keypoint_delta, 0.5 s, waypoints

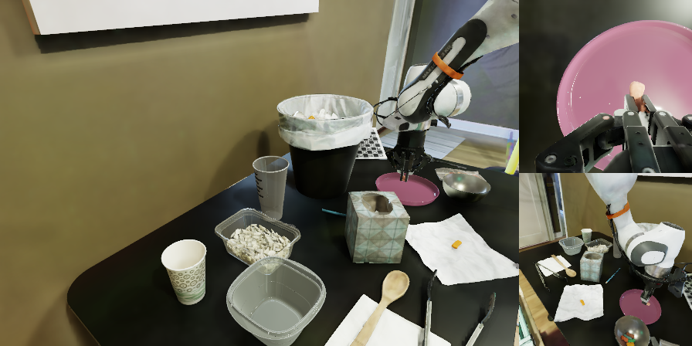R 446 496 885, 1 100 -3, 86 -2 -51, 11. Camera 543, -2 46 89, 100 4 0

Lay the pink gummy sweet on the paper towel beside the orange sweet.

R493471270513499506485500505
